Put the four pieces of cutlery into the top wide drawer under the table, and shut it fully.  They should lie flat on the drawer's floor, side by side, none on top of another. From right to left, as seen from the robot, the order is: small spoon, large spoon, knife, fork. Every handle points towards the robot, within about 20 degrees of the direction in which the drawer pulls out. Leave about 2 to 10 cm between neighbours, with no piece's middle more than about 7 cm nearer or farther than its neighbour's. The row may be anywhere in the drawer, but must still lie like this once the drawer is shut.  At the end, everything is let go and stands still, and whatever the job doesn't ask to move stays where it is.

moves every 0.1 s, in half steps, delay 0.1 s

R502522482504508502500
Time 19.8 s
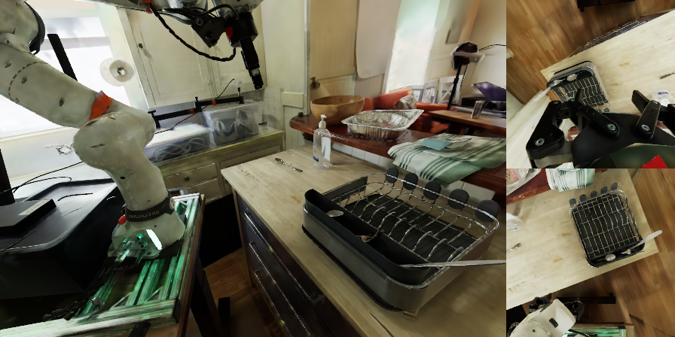C525 R503514394522597486499514599089e372457374

R501546466509514507500
R503566450513522509494
R508576440517526510494
R508580440519526510492
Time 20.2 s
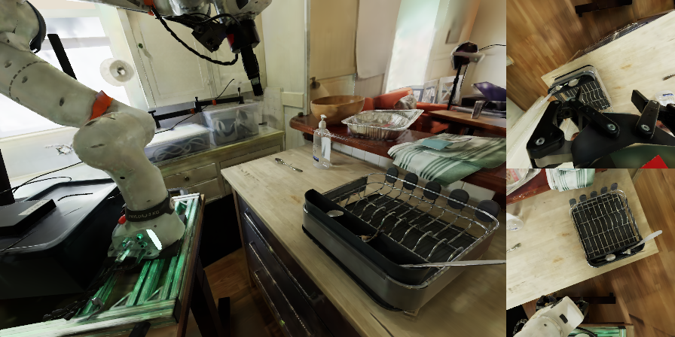C525 R503520389517598488505512599085e373457374

R508580442519528510500
R507578444519528510494
R507578444519528508500
R509576445519528508494
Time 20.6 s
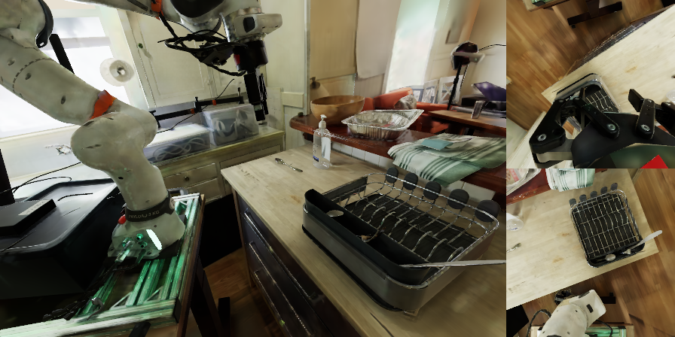C525 R503531380510599494517504599077e377454374

R507576444519528508500
R507576444517528510494
R507578444517528510500
R509578445517528510494
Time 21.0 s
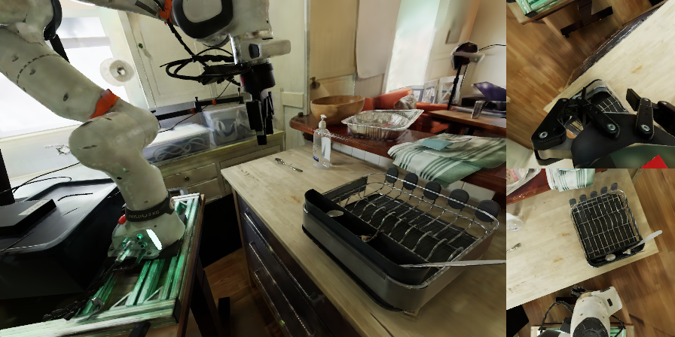C525 R504543372504600501529498596071e383452375

R509578445519528510500
R510578443519528510495
R510578443517526510500
R512578441517526510494
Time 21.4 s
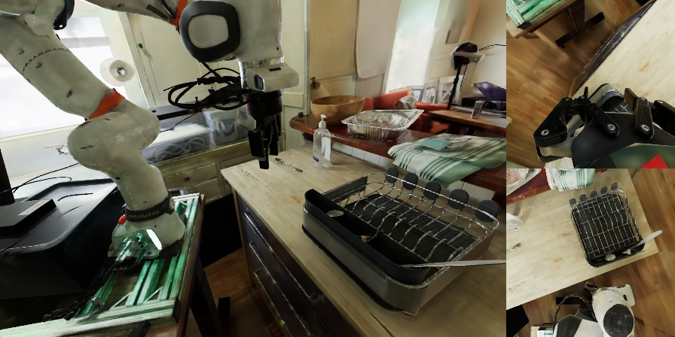C525 R504554364499600509543492590065e392449374

R512578441517524510500
R512578441519524510493
R514578437517524510500
R516576435517524510495
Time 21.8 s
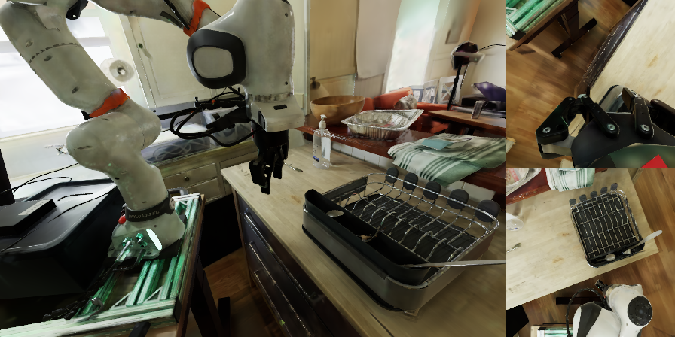C525 R504566356496598518555488583058e403446371

R519574434517524510500
R519574434517524510495
R521576432517524510500
R521578432517522510494
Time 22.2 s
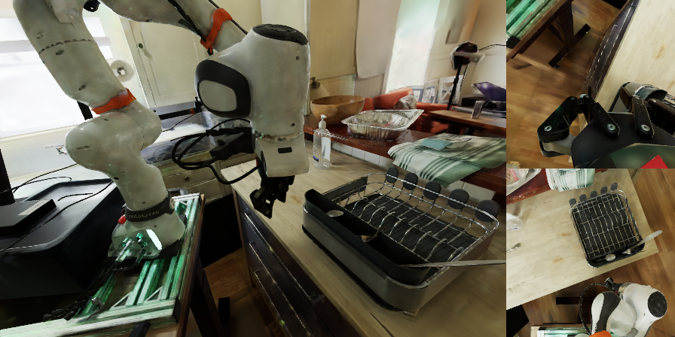C525 R504577348493596527566484574053e417446368

R521580432517522510500
R521584434517522508494
R522586436518520506500
R522588442520518504494
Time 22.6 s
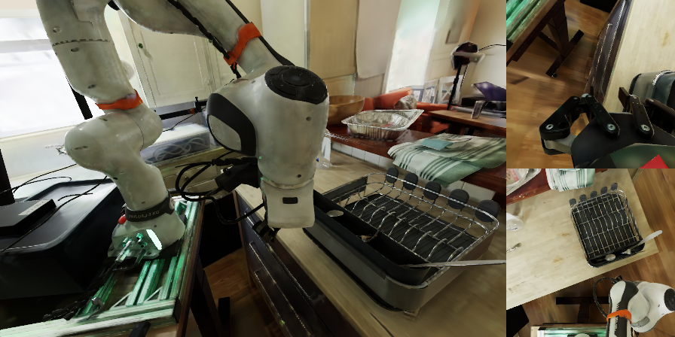C525 R505588340493593536575481563047e432448364

R523590446520516502500
R525594454524514498500
R524594462526512497500
R525596472529508491500
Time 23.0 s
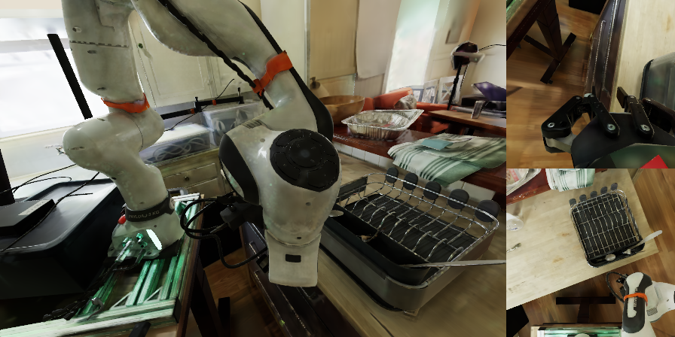C525 R506601334496589545581477554042e448455359

R528596481529506489500
R531596491532502483500
R532594499532502481500
R535594508533498475495
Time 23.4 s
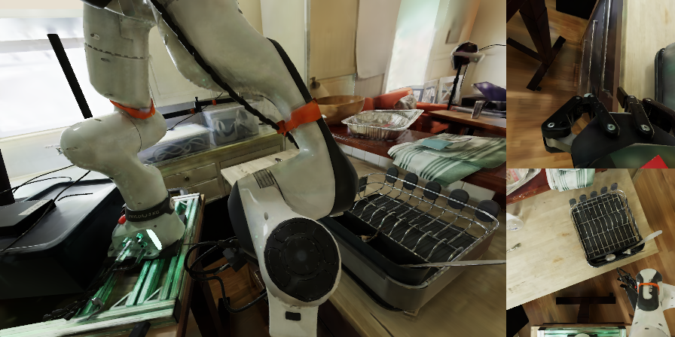C525 R508615332502582557581466547042e461465351

R535592513533498471495
R536590520533496467500
R538588524534494465500
R538588526534494465500
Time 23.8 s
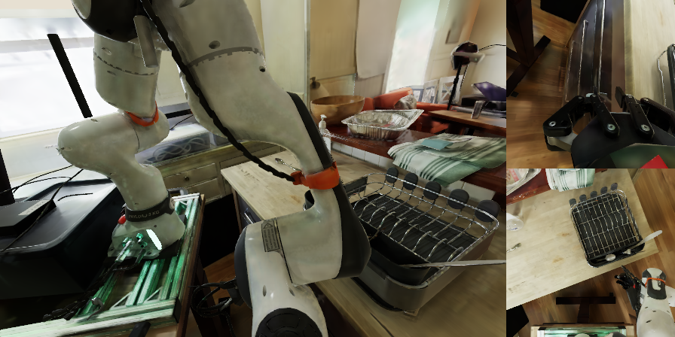C525 R511628335510572568576450542037e470478341

R540586526534494463500
R538582526532494465500
R536574520527496467500
R533562515525496470500
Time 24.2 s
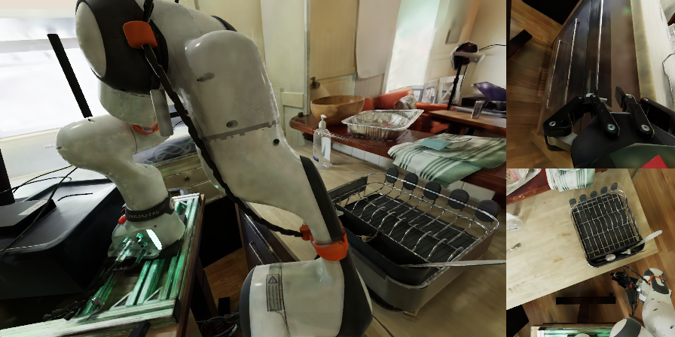C525 R513641341517559579565434536037e474492331

R529540507518498478500
R528528503514500481500
R528520503512500483500
R526516503512500483500
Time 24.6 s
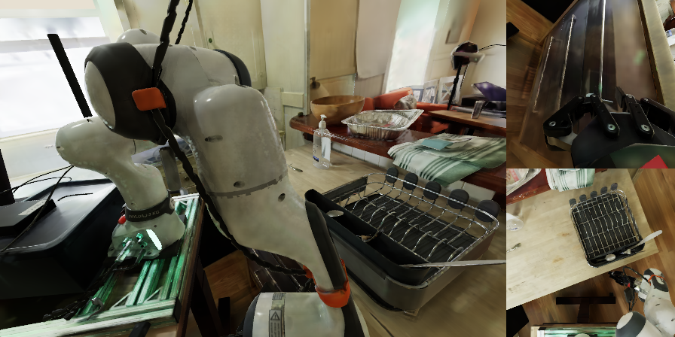C525 R515649343520551584558425532037e475504325

R522516504512500485500
R520516502511502487500
R518514502511502487500
R516514502511502487500
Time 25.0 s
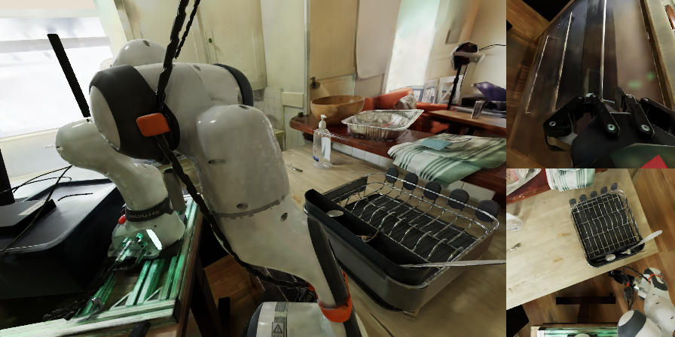C525 R516652345521547586555422530037e475509323

R516512500511502487500
R514506497509502489500
R515502495507502491500
R513496495505502492500
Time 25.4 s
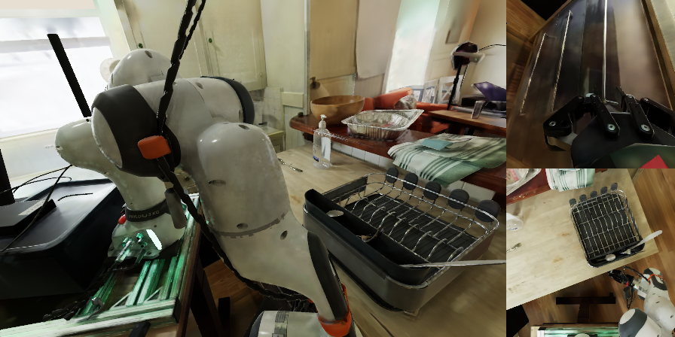C525 R517654345522544587552419527037e475513322

R513494495505502494500
R511492495505502494500
R508492497505502494500
R506494497
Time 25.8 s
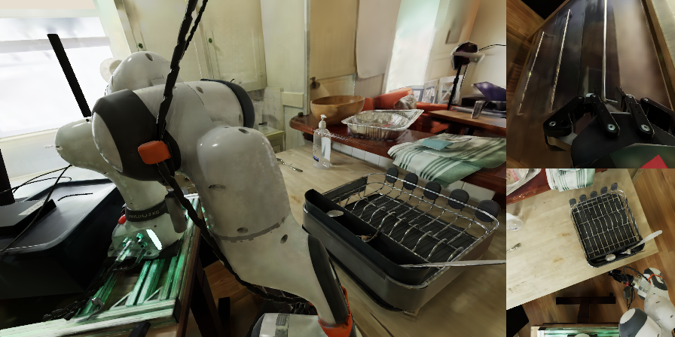C525 R518654345523543588551418526037e475514321

R504496496
hold
hold
hold
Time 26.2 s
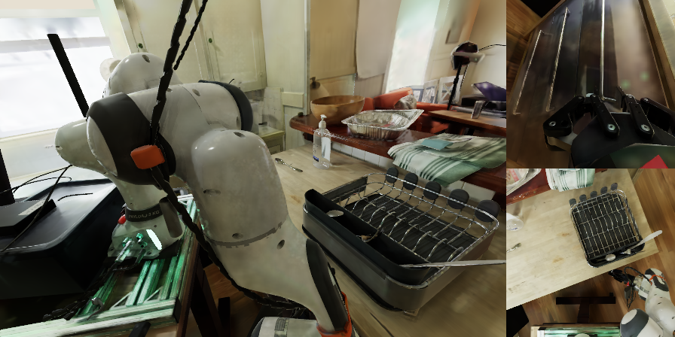C525 R518653344525541588550417525037e474515320

hold
R503508514
R505516527
R506524539
R508530543
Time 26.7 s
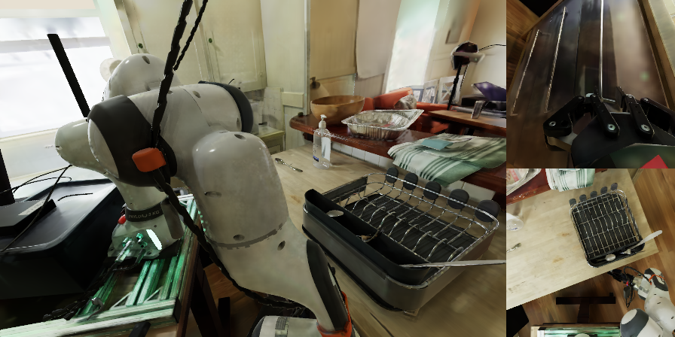C525 R519654347525539588549416523037e474515320

R506536545494500503500
R506538545494500503500
R503530532492498503500
R498520518494498503500
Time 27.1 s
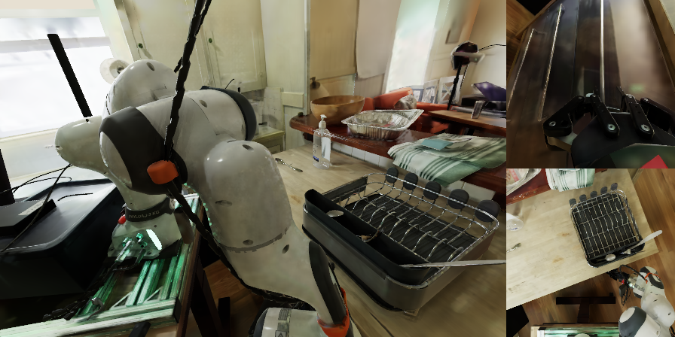C525 R521657353526538589549416522037e475518321

R495514506492498503462
R496510498492498503462
R496510498492498503465
R496508498494498503475
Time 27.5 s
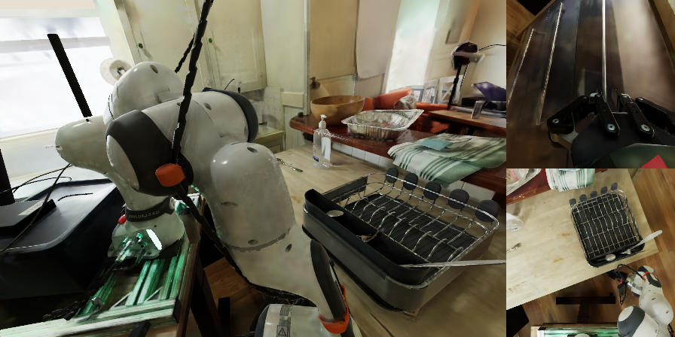C525 R521658355526539589549416523020e476519322

R496506500494498503484
R498500502496498502490
R498500502496498502490
R498500502496498502490
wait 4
R471500489497496506490
R446500477499492510490
R419500464499490512490
R394500451500486516490
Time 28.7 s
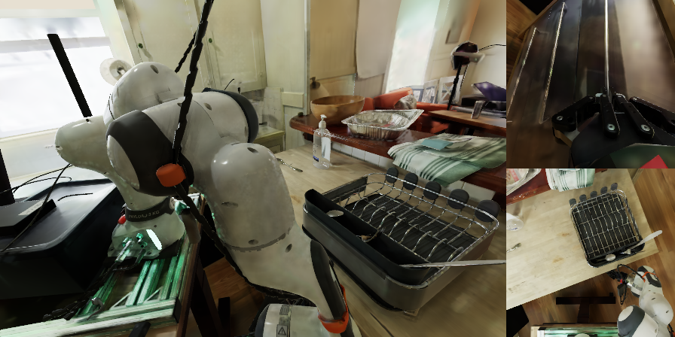C525 R521659354525540588550416524010e476519322

R375500441500484520490
R366500436500484522490
R364500436500484522490
R368500437500484522490
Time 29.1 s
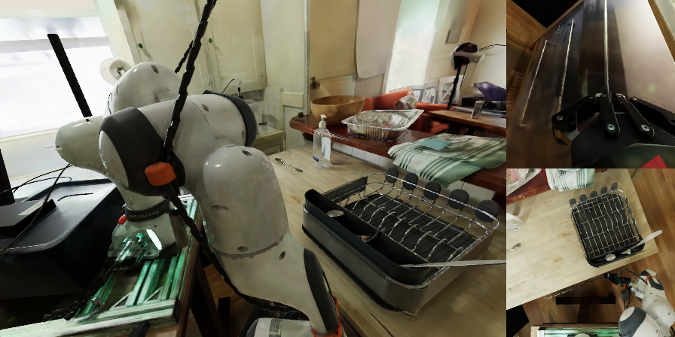C525 R509659348518540590552419525010e475519320

R373500441500484522490
R379500444502486522490
R387500449502486518490
R396500452502488516490
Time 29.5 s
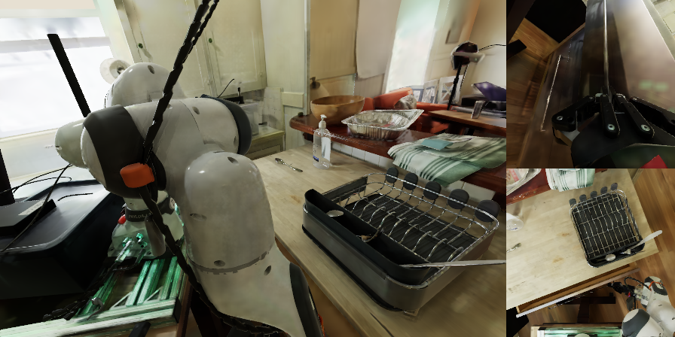C525 R494659341510541591556422528010e472519318

R421500464503490514491
R431500469501492510490
R438500474501494508491
R452500479501494506491
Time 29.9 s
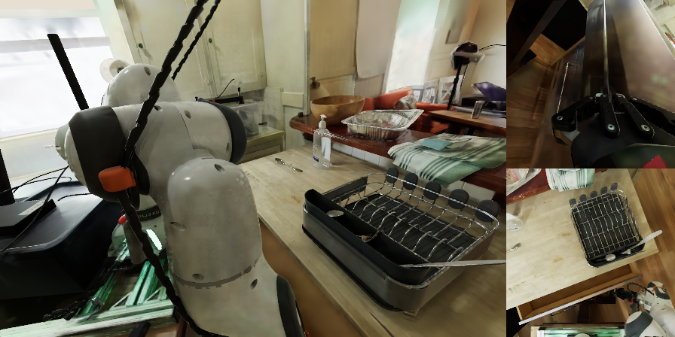C525 R485659336507541591559425529009e470519316

R450500479502494504491
R448500479502496504491
R446500477502496504491
R446500477502496504491
